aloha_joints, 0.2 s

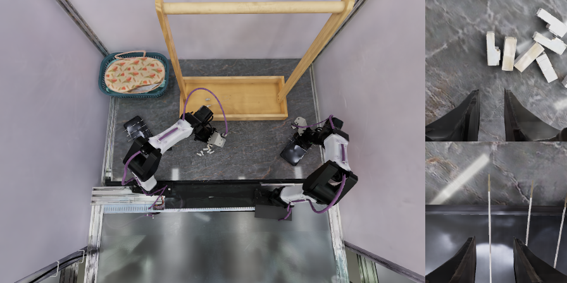R joints -28 100 66 -53 -29 -84, 302 -403 52, 27 41 -87, 84 -54 0, 26. L joints -35 107 72 -45 28 72, 267 55 41, -16 -47 -87, -94 33 0, 17. Camera 47 10 1004, 21 2 -98, 9 -100 0
[-0.614, 1.875, 1.257, -0.790, 0.492, 1.254, 0.20, -0.495, 1.754, 1.153, -0.920, -0.499, -1.460, 0.31]

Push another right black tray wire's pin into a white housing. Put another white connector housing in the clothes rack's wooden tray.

[-0.620, 1.895, 1.245, -0.767, 0.481, 1.221, 0.19, -0.489, 1.775, 1.124, -0.890, -0.499, -1.453, 0.32]
